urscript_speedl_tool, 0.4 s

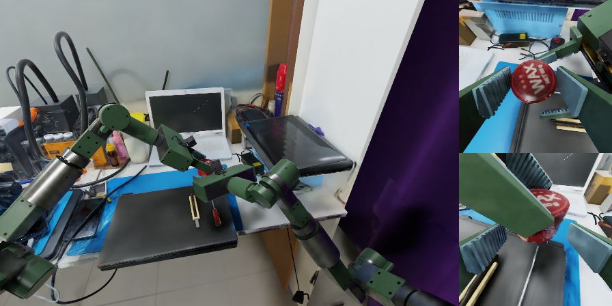R -69 423 539, -48 41 78, 85 0 52, 80. L -82 385 552, 69 67 28, 37 0 -93, 56. Base. Head -12 33. Camera 510, 0 54 84, 100 1 0

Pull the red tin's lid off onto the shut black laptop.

speedl(in_tool([0.006, 0.003, 0.016, 0.00, 0.00, 0.00]), a=5) # right
rq_move(18) # right
speedl(in_tool([0.000, 0.000, 0.000, 0.00, 0.00, 0.00]), a=5) # left
rq_move(210) # left
set_base([0.000, 0.000, 0.000])
set_head([0.00, 0.00])
